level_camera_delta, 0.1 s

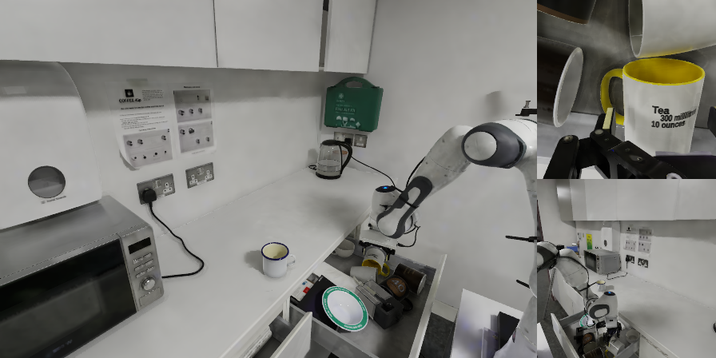R 471 734 939, 6 100 7, -86 2 51, 88. Camera 612, 0 36 93, 100 0 0

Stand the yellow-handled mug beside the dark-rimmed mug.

R500521508503500501501
